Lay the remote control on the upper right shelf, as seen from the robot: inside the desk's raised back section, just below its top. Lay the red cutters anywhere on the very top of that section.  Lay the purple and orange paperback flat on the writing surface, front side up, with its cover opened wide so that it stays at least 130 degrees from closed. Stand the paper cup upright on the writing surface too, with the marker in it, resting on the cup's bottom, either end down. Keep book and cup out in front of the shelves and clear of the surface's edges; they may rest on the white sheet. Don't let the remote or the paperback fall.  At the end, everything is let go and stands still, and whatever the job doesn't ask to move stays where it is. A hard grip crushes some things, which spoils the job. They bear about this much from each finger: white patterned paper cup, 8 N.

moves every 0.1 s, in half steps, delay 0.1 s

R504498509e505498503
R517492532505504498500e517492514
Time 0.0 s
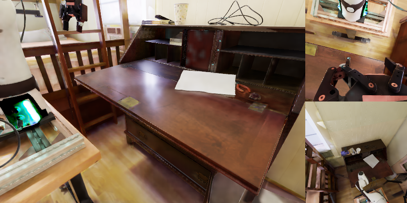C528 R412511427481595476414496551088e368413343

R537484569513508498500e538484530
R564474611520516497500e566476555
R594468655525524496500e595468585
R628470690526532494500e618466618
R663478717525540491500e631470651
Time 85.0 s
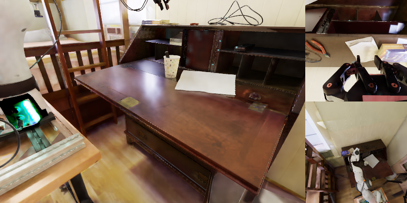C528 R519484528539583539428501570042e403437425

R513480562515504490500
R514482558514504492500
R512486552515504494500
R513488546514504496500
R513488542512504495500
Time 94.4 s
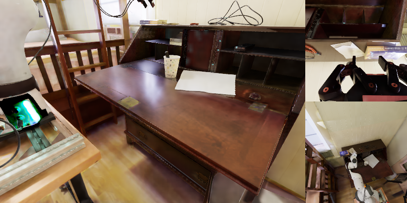C528 R496481530547574548428500570062e385425414

hold
hold
R503500504
R503500502
R504500500
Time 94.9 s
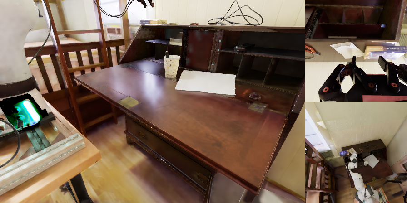C528 R495481530546574549428500569062e385424414

R504500500
R504500500
R504500500
R504502500e500504504
R502504501497500498500e499504506
R499508502494500499500e499504506
R496514503490500497500e499506506
R492520502487500495500e498506508
R488526500484500496500e498506508
R486532501482500495500e498506508
R485538498480500496500e498506508
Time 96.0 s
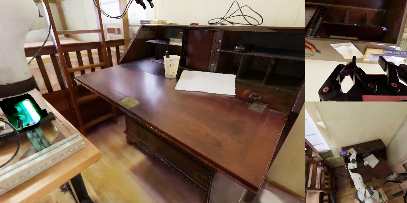C528 R494483530548575545426508567062e385424414

R485544494476500494500e497508510
R484546491474502493500e497508510
R483548489472502489500e495508509
R483548489471502486500e494508510
R483548489470500483500e494508510
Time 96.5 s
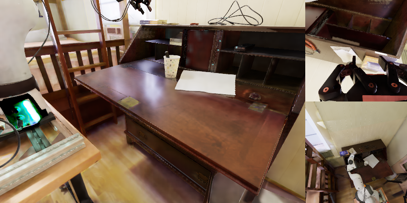C528 R491489530553577536425523561062e385425415

R484548487469500483500e494510510
R487546486469500481500e495510513
R490544485470500476500e495510513
R492540486469500474500e495510513
R493538487470498472500e495510513
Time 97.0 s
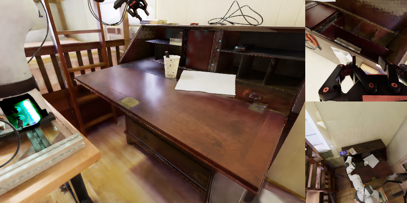C528 R487496529562574525427545551062e385426415

R495532488472498468500e493510512
R496526491475496468500e493510512
R497522494476494464500e493510512
R495518497477492462500e492510514
R495514502480492462500e492512514
